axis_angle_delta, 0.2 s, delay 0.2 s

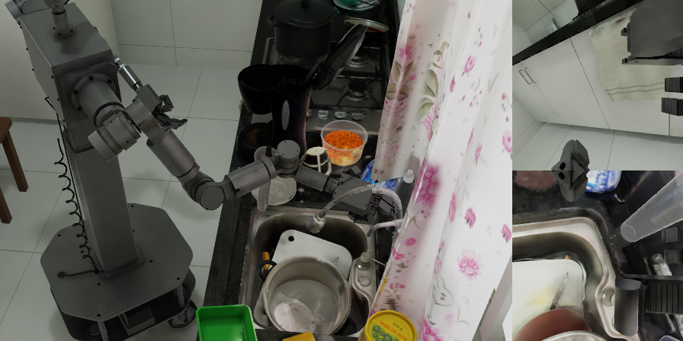R 618 -710 104, 38 21 -90, -10 98 18, 123, tips -61 -29 152, -101 -168 146, -80 -192 142, -5 -90 64. L 448 389 -170, 81 35 -47, 35 -93 -9, 122, tips -62 50 146, -92 188 127, -71 214 122, -11 105 32. Base. Head -40 50. Camera -358 -1686 1516, 37 63 -68, 86 -51 0

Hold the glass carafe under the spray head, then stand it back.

right position: -1.7 1.5 1.8; gripper: 12.3; thumb: 0.0 0.1 0.0; index: 0.0 -0.1 0.0; middle: 0.0 0.0 0.0; ring: 0.0 0.0 -0.1
left position: 0.0 0.0 0.0; rotation: -0.37 0.30 -0.88 0.1; gripper: 12.4; thumb: 0.1 0.0 0.0; index: 0.0 0.0 0.0; middle: 0.0 0.0 0.0; ring: 0.0 0.0 0.0
base: 0.0 0.0 0.0
